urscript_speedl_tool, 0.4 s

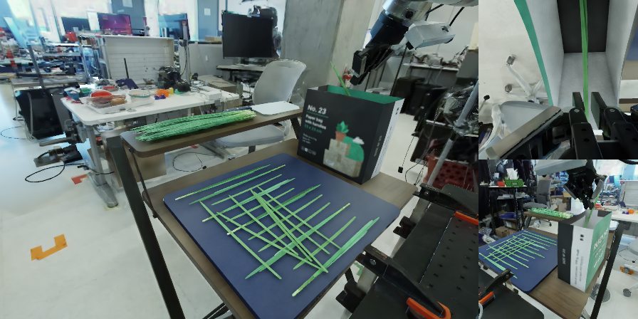R 330 93 683, -12 90 42, -84 13 -52, 16. Camera 361, 2 46 89, 100 -4 0

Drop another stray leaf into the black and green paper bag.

speedl(in_tool([0.024, 0.080, -0.040, -0.03, 0.17, -0.02]), a=5)
rq_move(193)
